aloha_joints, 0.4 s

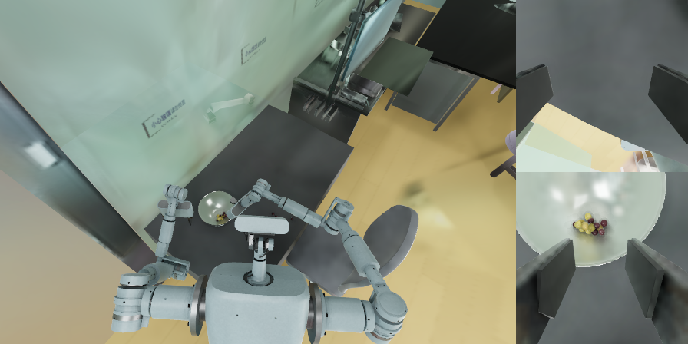R joints 22 101 17 -61 56 71 14, 509 150 143, 21 37 -90, 80 -60 -6, 45. L joints -155 -89 101 -112 -6 132 -15, 443 415 110, -4 0 -100, 1 -100 0, 88. Camera -125 16 1444, 56 1 -83, 6 -100 3
[-2.702, -1.559, 1.765, -1.953, -0.107, 2.312, -0.263, 1.00, 0.383, 1.763, 0.293, -1.061, 0.983, 1.235, 0.252, 0.51]

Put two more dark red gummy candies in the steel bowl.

[-2.702, -1.559, 1.765, -1.953, -0.107, 2.312, -0.263, 0.99, 0.398, 1.678, 0.313, -1.026, 1.000, 1.438, 0.523, 0.51]
